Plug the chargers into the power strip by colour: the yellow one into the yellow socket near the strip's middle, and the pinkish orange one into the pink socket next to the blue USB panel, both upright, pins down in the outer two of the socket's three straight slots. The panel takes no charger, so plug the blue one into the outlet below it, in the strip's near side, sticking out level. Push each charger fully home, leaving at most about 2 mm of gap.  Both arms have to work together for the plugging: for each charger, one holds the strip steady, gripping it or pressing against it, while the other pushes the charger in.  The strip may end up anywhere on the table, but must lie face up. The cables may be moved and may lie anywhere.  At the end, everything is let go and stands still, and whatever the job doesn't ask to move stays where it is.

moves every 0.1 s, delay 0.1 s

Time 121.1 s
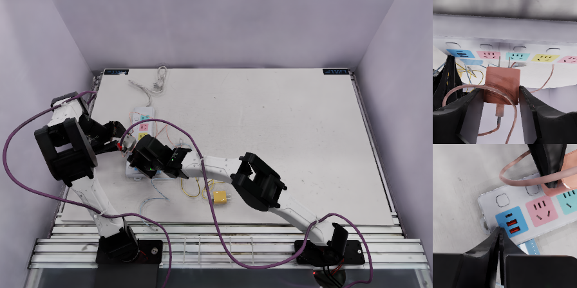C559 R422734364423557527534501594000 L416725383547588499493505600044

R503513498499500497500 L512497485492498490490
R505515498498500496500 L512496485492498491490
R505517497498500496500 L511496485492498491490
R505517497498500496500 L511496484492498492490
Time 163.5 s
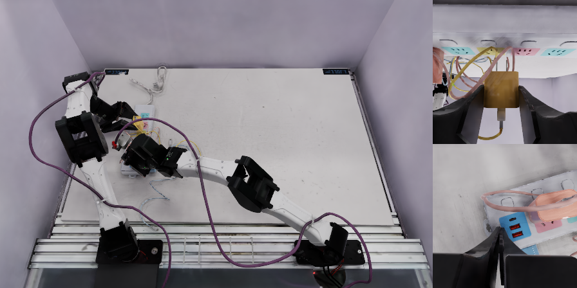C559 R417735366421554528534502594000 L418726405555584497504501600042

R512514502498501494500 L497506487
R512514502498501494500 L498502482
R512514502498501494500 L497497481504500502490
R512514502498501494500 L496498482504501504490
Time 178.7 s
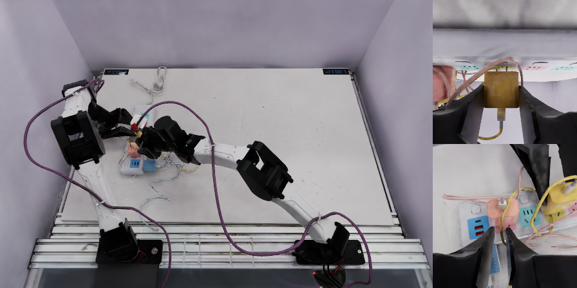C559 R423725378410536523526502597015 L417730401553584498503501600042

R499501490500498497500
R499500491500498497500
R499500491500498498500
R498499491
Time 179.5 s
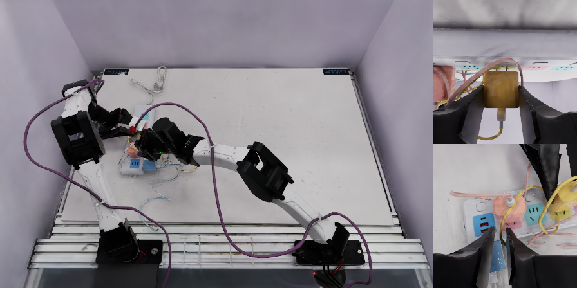C559 R423725376410538522524502597015 L417730401554584498503501600042

hold
hold
hold
R496504501500508498500
R492507501499516496500
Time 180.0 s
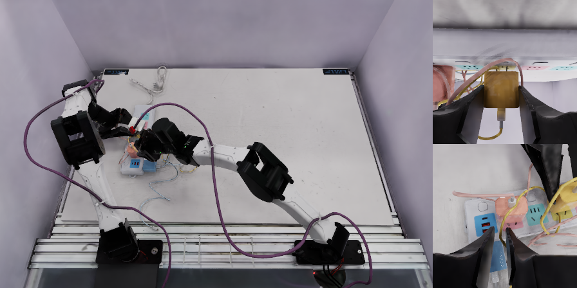C559 R423725375411539523525501597015 L417730401554584498503501600042

R492507501499516496492
R493505502498514498492
R497508506498509500495
R499510508498506500500
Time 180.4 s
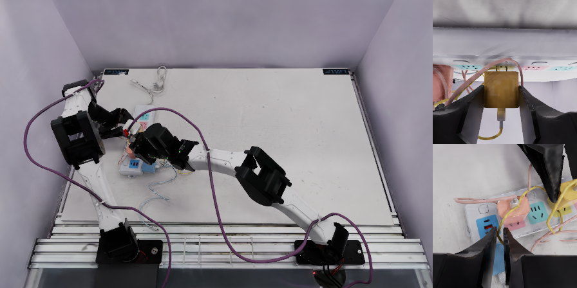C559 R421725374415541533536499593008 L417730401554584498503501600042

R505510502498504500500
R511509496499504500500
R517510490499503500500
R518505486
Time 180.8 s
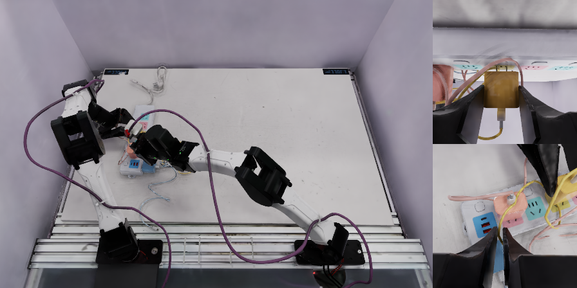C559 R424728374417543536539499592006 L417730401554584498503501600042

R515500485499500502507
R507496490
R506495494500501503500
R506497495
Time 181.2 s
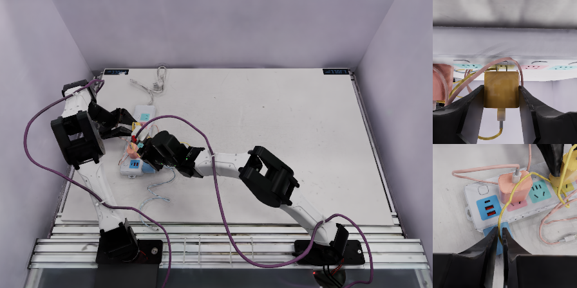C559 R428728370417542535539499592006 L417730401554584497503501600042

R508499493
R508499492
R507499492
R507500491
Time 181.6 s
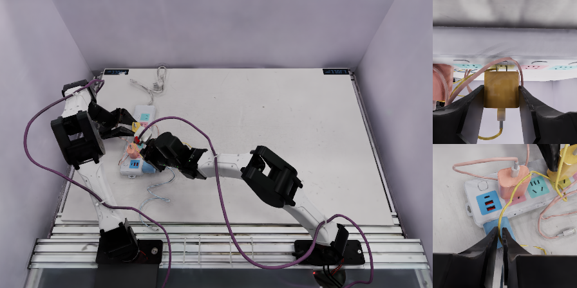C559 R431727369417542536540499592006 L417730401554584497503501600042

R505500491
R502498495
R500494499500500503500
R499492503500501504500
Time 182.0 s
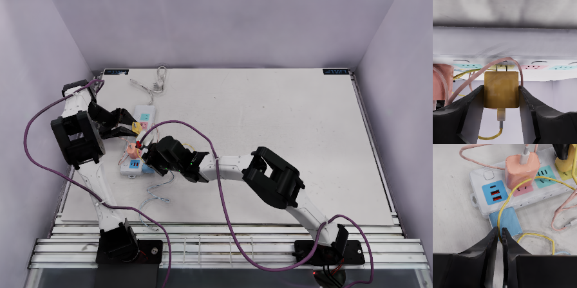C559 R432729366417544535539500592006 L417730401554584497503501600042

R499492503500501504500
R500492504500501504500
R499492504500501503500
R499493504
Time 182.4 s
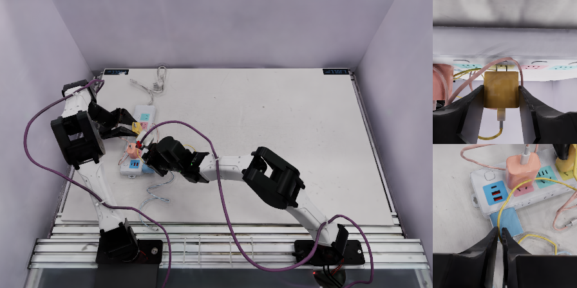C559 R432729366417543535539500592006 L417730401554584497503501600042

R499494504
R500496503
R500497503
R499497501
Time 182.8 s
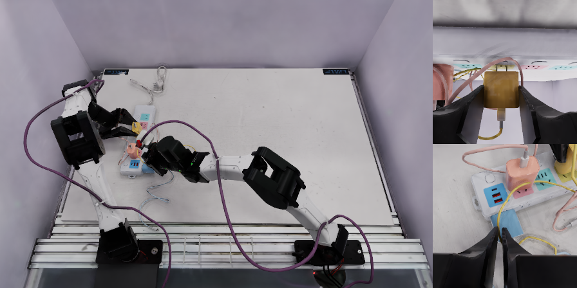C559 R432728366417542535539501592006 L417730401554584497503501600042

R499498501
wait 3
R489501502499499497500
R478502504497500493500
R469508504496499490500
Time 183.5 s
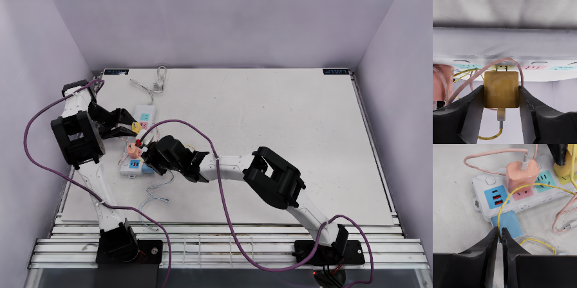C559 R429722367416540535539501592005 L417730401554584498503501600042

R473530503494498485500
R488559495491498479500
R501574489491498478500
R507572487492499479500
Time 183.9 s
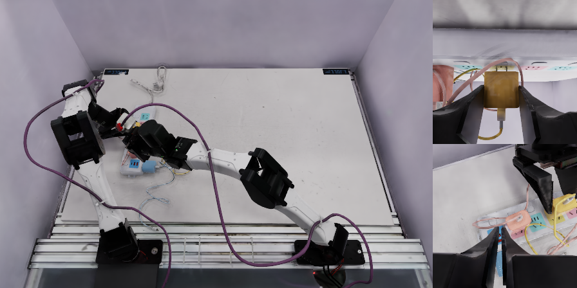C559 R419717371416542535539501592004 L417730401553584498503500600042

R500500500500500500500
R500500500500500500500
R499497501
hold
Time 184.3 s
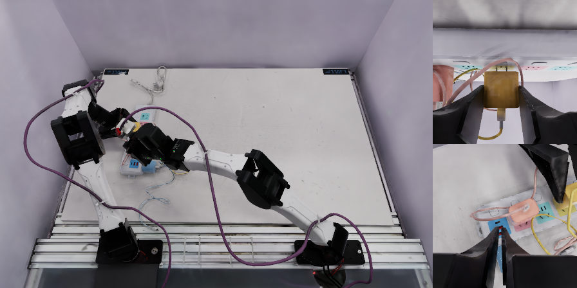C559 R419720370417545533538502592004 L417730401553584498503500600042

R501502499
R501502499
R502516497498500493490
R503527495497500488497
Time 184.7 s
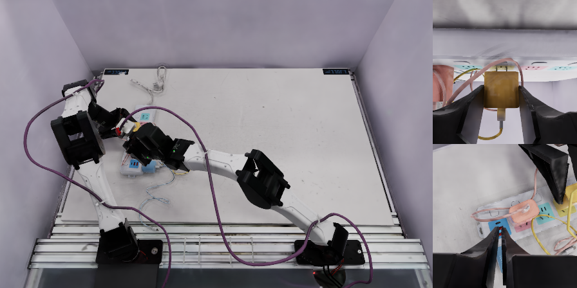C559 R419720370417545533538502593001 L417730401553584498503500600042

R504528496497500488500
R504542496497500488500
R507563494496500486500
R507570493495500486500
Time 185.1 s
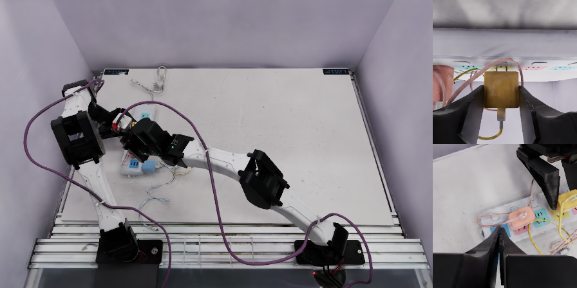C559 R419716371418546533538502593000 L417730401553584498503500600042

R506567493496500487500
R506560493497500489500
R505555493498500490500
R505551493498500491500
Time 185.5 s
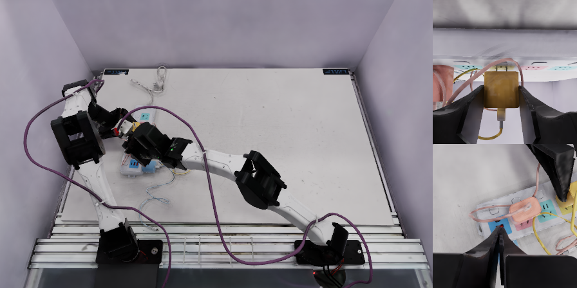C559 R419723370419550532538502593000 L417730401553584498503500600042

R506551493498500491500
R506551494498500491500
R507551494497500490500
R507549494498500490500
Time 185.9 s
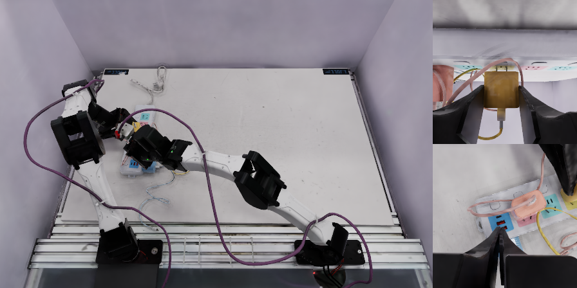C559 R420726369420552531538502593000 L417730401553584498503500600042

R507549494498500490500
R507548494498500491500
R507547495498500491500
R506547494498500491500
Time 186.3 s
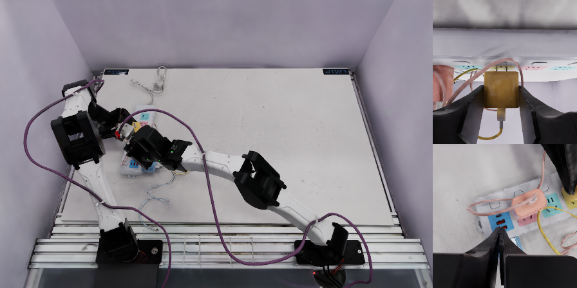C559 R420727369421553531538502593000 L417730401553584498503500600042

R505544495498500491500
R505543495498500492500
R505540496498500492500
R504527497499500494500
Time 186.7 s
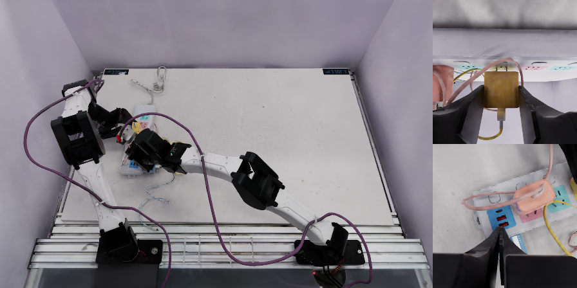C559 R421735368423556530538502593000 L417730401553584498503500600042

R504512499500500496500
R504512499499500496500
R504511499499500496500
R504512499499500497500
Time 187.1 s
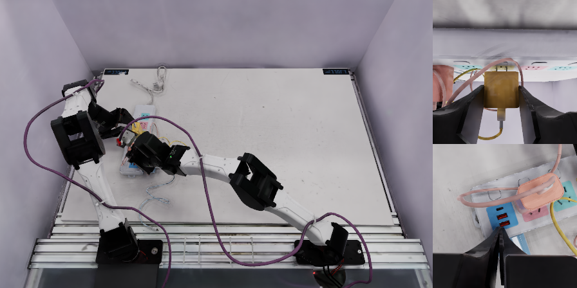C559 R420735368423556531538501593000 L417730401553584498503500600042

R505511498499500497500
R506511498498500496500
R506512498498500496500
R505513498498500497500 L497508499499502501490
R505516498498500497500 L494515499499504503490
R505516498498500497500 L490527498497504506490
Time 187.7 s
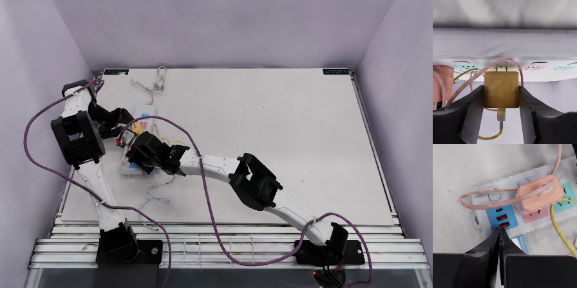C559 R420735368423556531538501593000 L417730401553585498504500600042

R505516498498500497500 L488537497496504508490
R505516498498500497500 L488539496496504508490
R506516498498500497500 L486544495495504509490
R506516498498500497500 L484549493494504511490
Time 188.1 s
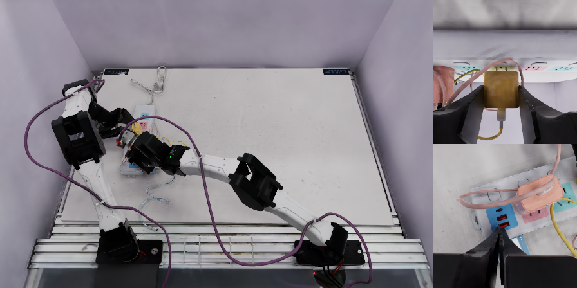C559 R420735368423556531538501593000 L417731401553585497505500600042

R506516498498500497500 L482553493493504512490
R506516498498500496500 L480556492492504513490
R506516498498500496500 L479558492492505514490
R506516498498500496500 L478560491492505515490
R506516498498500496500 L477563491492505515490
R506516498498500496500 L475565490491505516490
R506515498498500496500 L474568490491505517490
